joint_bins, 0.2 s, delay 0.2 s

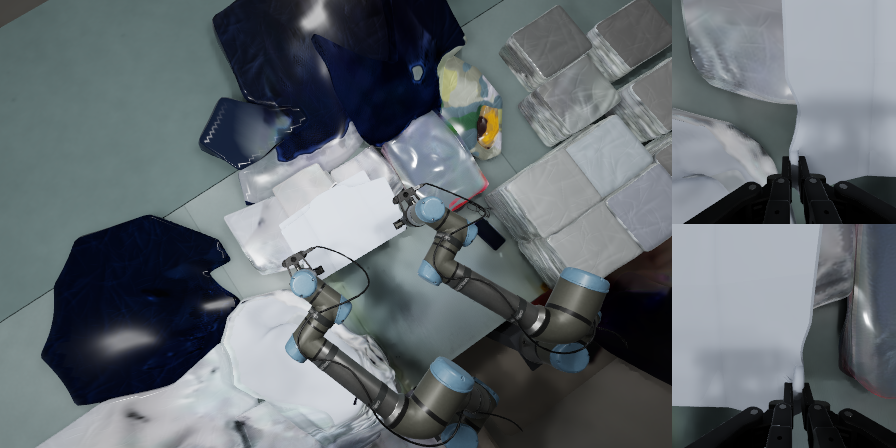R joints -65 -128 -54 -85 90 29, 753 -41 237, 6 0 -100, -7 -100 -1, 11. L joints -71 -130 -50 -87 90 23, 782 380 238, 7 -1 -100, -7 -100 0, 9. Camera 765 275 1494, 9 -7 -99, -56 -83 1

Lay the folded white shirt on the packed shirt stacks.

128 107 159 119 128 129 0 128 88 198 99 128 131 0
